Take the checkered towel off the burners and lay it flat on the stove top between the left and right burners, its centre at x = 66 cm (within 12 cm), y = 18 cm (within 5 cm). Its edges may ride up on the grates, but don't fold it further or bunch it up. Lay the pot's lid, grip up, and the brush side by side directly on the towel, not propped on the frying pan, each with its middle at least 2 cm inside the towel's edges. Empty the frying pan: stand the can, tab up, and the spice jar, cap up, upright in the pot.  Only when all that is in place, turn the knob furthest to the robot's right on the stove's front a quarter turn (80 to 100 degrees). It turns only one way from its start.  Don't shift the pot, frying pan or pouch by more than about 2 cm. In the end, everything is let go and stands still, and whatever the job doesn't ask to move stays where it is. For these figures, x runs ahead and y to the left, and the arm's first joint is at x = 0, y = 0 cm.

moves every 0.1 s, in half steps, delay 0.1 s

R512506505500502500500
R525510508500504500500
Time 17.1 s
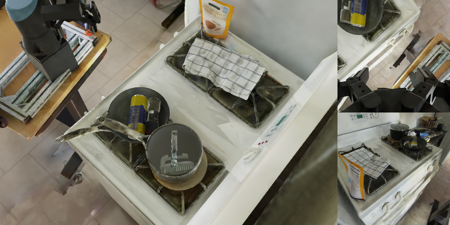C563 R436678406500600499401500488085

R562526522500512500493
R595540533500518500493
R630554547502526500487
R657566557502532500487
R673574563502534500484
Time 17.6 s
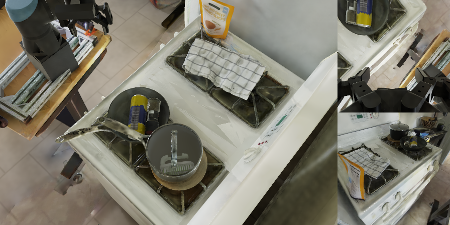C563 R446681409501600499400501495079

R684578568502536500488
R690580570502538500484
R692582571502538500487
R692582573502538500485
R692584573502538500488
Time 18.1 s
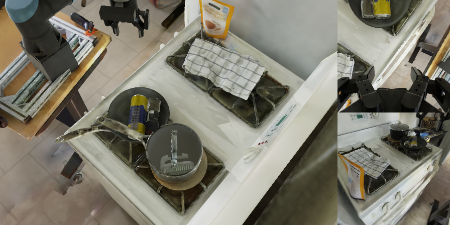C563 R473692419501600499401501514064

R690588574502538502486
R688592574502538502489
R681600578500538502489
R673608579500538500492
R649610577500534500494
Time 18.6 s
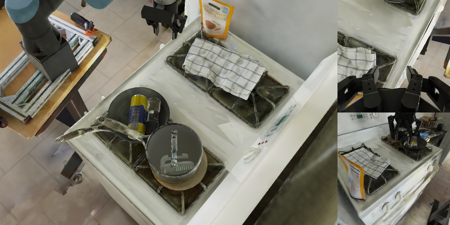C563 R502705429500600500406500534049

R628610571500532500500
R595592557500524500500
R568574545502518500500
R541550530502512500500
R524532518502506500500
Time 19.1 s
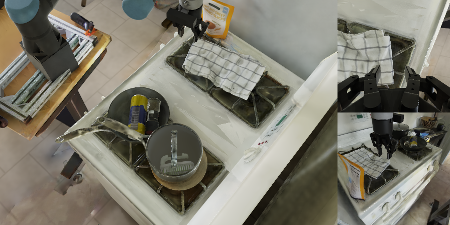C563 R520719438500600500412501547045

R511520511
R505512507
R502508504
R502506504
R500504502
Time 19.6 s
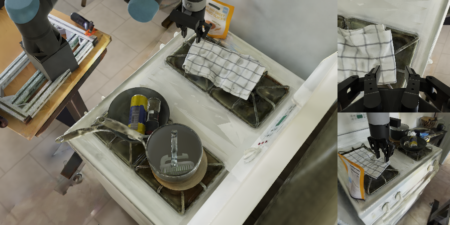C563 R522722440501600500413500549045

hold
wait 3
R502512502500502502500
R502524504500504502500
R503552506500508500500
R505574509498510500500
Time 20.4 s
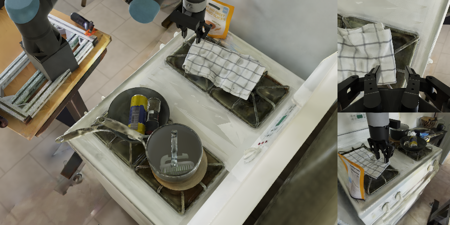C563 R522723440500600501413500550045

R503586506498510500500
R501590506498508500500
R500580504
R498568502
R498548500
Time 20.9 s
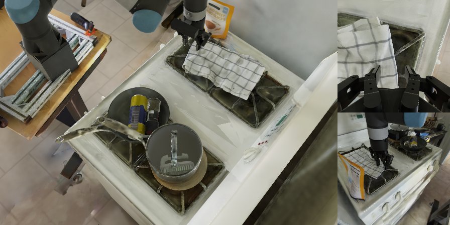C563 R523735441500600500415500553045

R498532500
R498518500500500502460
R496510500500500502460
R496506500500500502460
R496504500
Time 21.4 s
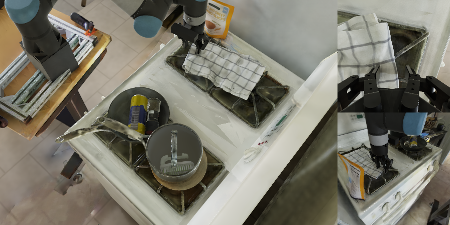C563 R523739441500600500416500554041

R496504500500500500463
R496504502502500502477
R492498503502500502490
R492498503502500502491
R492498503500500502491
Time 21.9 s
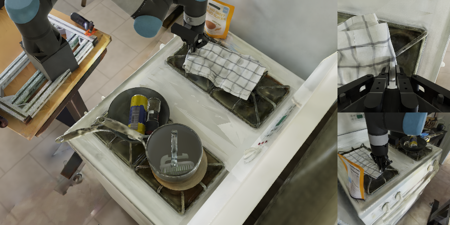C563 R523739441500600500416500554009

R494498503500500500491
R494498501
R496498502
R496496502
R496496502
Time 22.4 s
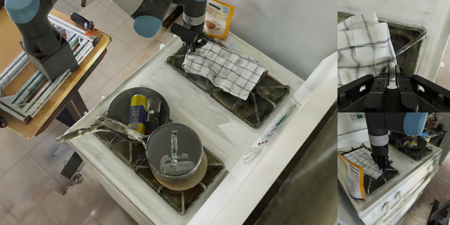C563 R523739442500600500416500554009

R496496502
R496496502
R498496502
R498496500
R498496500
R498496500
R498496500
R498496500
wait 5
R500490498
R501480494
R501452486
R504424476
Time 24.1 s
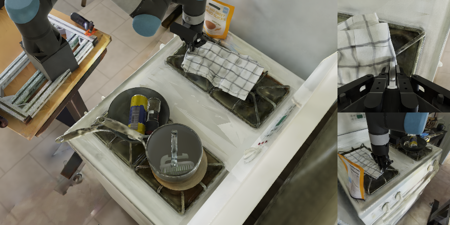C563 R522738442500600500416500554009

R522386460498502496491
R537358447497504494491
R554336435495506491491
R565320426493508489491
R574314419491510489491
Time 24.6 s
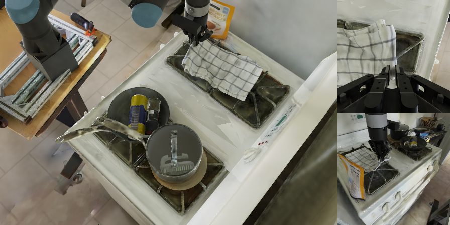C563 R525722436501600499416501555009

R581312413491510489491
R585312408489510487491
R590314404489510487491
R588324396489510487491
R587332388491510487491
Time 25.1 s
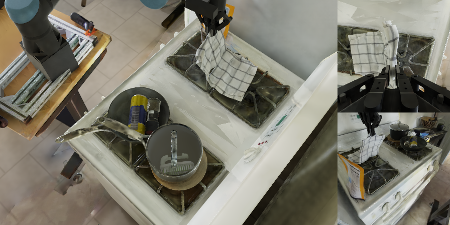C563 R537694423507600495419509558009

R577354371491510489491
R566372356491510489491
R547400342491510489491
R532424330491508489491
R519448323491508489491
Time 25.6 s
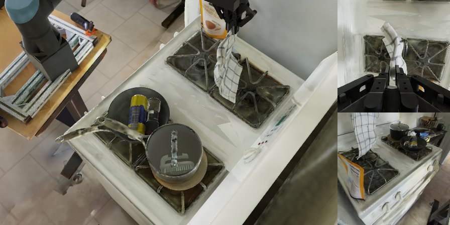C563 R548673404513599490423516562009

R509462320491508491491
R505476320491508491491
R505486322493508491491
R510504332495506491491
R515522343495506493491
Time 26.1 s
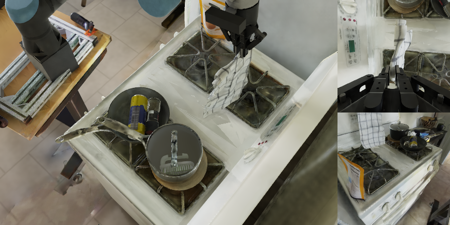C563 R549667378517597485427523564009

R518554371496504496491
R520580395498502498491
R510610435502502502491
R499630466506500505491
R480642500507500509491
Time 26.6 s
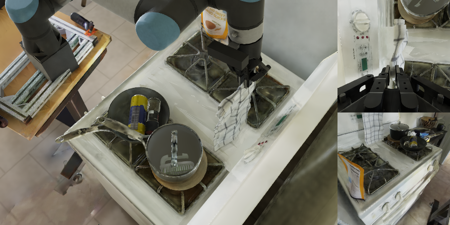C563 R551675361518597484428525565009

R461648524509500509491
R441644549509500511491
R425634565509500511491
R412624578509500511491
R405616585511500511491
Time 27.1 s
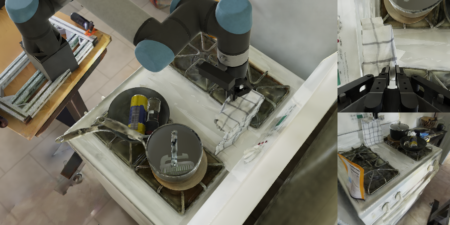C563 R545697365513598488427517566009

R403614589511500511491
R401612593511500511491
R403612593509500511491
R403614593509500511491
R405614591509500509491
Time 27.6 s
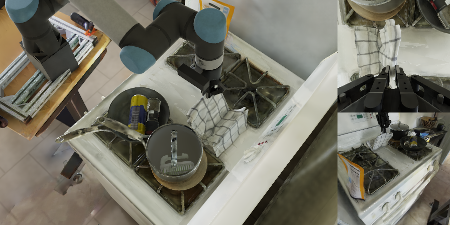C563 R530715378506600494426509567009

R405616591509500509491
R407612590509500509491
R407610588507500509491
R411600586505500507491
R414592582
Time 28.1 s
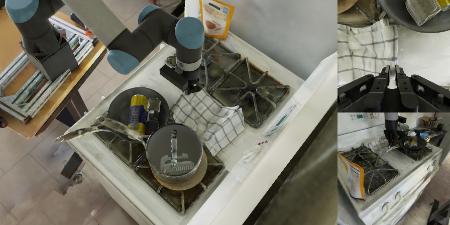C563 R515732391501600499426501567009

R420574577
R425560571
R440542559
R453528546
R471516531
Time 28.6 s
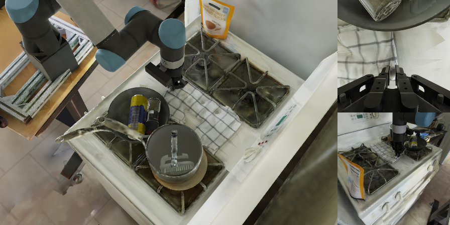C563 R503743402499600500426499567009

R484508519
R493502509
R500500504
hold
hold
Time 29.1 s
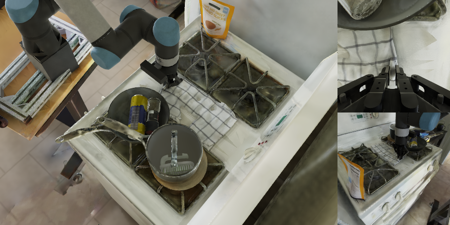C563 R500745405499600500426499567009

hold
hold
hold
hold
hold
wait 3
